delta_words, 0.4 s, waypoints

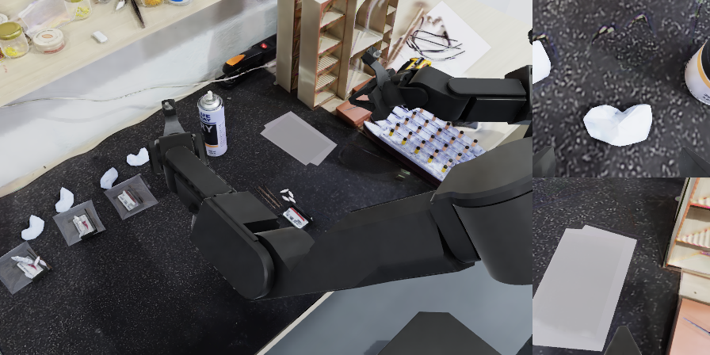R 189 792 913, -69 58 44, 53 0 85, 0. L -186 850 802, -15 77 63, 97 -1 24, 67. Camera 920, 0 75 66, 100 0 0

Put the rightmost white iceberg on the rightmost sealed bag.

R right 0 tipaway 0 L left 14 down 39 away 37 ccw 3 open 1
